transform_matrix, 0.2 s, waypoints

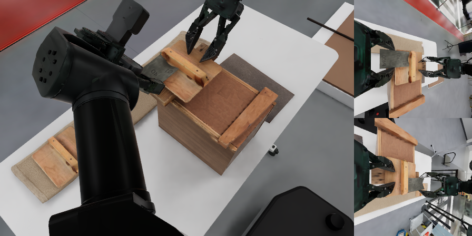R 551 -24 246, 3 68 -74, 100 2 6, 38. L 585 109 248, 6 -62 -78, -100 -2 -6, 64. Camera 234 389 780, 36 -38 -85, -73 -68 0
right matrix: -0.053 0.998 0.031 0.551 0.736 0.018 0.676 -0.024 0.675 0.058 -0.736 0.246; gripper: 0.038
left matrix: -0.020 -0.998 0.058 0.585 -0.784 -0.020 -0.620 0.109 0.620 -0.058 -0.783 0.248; gripper: 0.064

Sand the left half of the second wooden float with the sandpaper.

left matrix: -0.021 -0.999 0.049 0.554 -0.803 -0.013 -0.596 0.108 0.596 -0.052 -0.801 0.249; gripper: 0.053
